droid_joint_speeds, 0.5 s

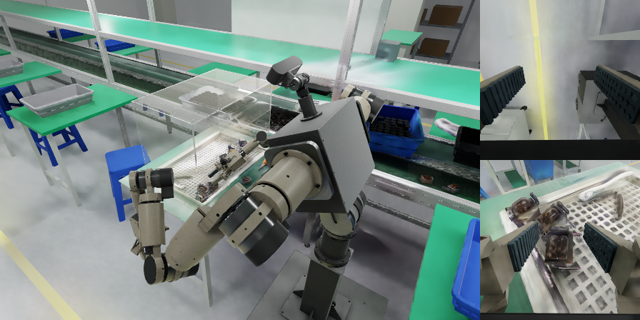R joints -48 107 84 -83 30 64 -58, 494 -1 64, 43 70 -57, 85 -53 0, 50. L joints -148 -72 118 -118 -39 133 -47, 371 455 91, -2 1 -100, 1 -100 -1, 75. Camera -255 806 923, 48 -67 -56, -81 -59 0

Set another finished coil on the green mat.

[-0.12, -0.01, -0.14, -0.03, -0.16, -0.27, 0.24, 0.33, 0.00, 0.00, 0.00, 0.00, 0.00, 0.00, 0.00, 0.00]
